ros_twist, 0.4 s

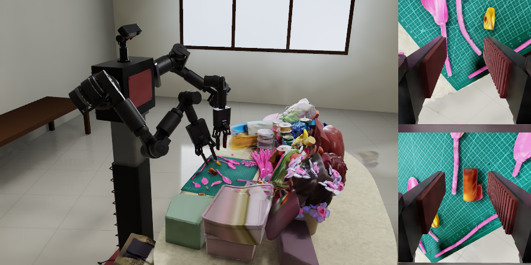R 381 20 89, 31 21 -93, -65 -67 -36, 43. L 380 206 92, 0 0 -100, -55 -83 0, 38. Camera 939 -1677 888, -32 88 -34, 94 34 0

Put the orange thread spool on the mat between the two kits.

right_twist: {linear: {x: 0.002, y: -0.020, z: 0.043}, angular: {x: 0.00, y: 0.00, z: 0.00}}
right_gripper: {position: 0.045}
left_twist: {linear: {x: 0.000, y: 0.000, z: 0.000}, angular: {x: 0.00, y: 0.00, z: 0.00}}
left_gripper: {position: 0.040}
